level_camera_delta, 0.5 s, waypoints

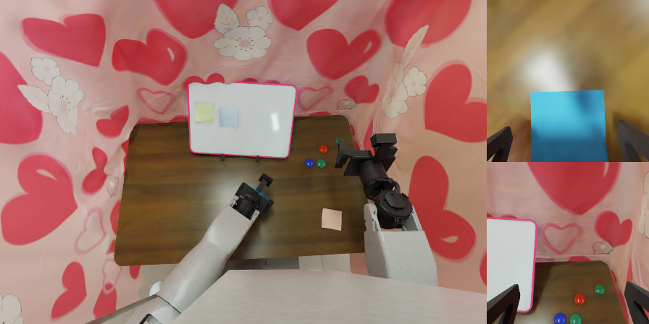R 306 583 287, -1 34 94, 100 -2 1, 89. L 51 921 216, 23 90 37, 82 3 -58, 89. Base. Head 0 69. Camera 957, 0 93 37, 100 0 0

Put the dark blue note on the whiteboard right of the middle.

R500499500 L500516494501500499501 B500500500 E500497
